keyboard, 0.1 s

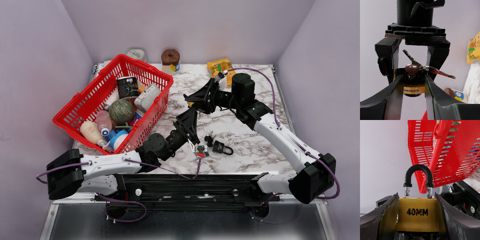R 46 612 425, -89 24 38, 27 96 1, 47. L 60 613 372, 76 -23 61, 31 95 -3, 27. Camera 932, 1 87 49, 100 -1 0

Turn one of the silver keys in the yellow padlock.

R> r2 s1 x47 L> d6 r4 s5 q1 x27
